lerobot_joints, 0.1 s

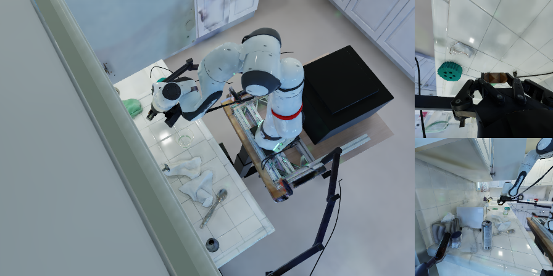R joints -22 12 -17 -138 -36 173 57, 470 -349 120, 23 -35 -91, 86 51 2, 64. Camera 523 327 1351, -17 -33 -93, -89 46 0
{"j1.pos": -21.8, "j2.pos": 12.1, "j3.pos": -17.1, "j4.pos": -138.2, "j5.pos": -36.5, "j6.pos": 172.7, "j7.pos": 56.8, "grip.pos": 73}

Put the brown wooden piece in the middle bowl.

{"j1.pos": -25.4, "j2.pos": -0.1, "j3.pos": -11.8, "j4.pos": -145.7, "j5.pos": -22.7, "j6.pos": 168.8, "j7.pos": 38.3, "grip.pos": 72}
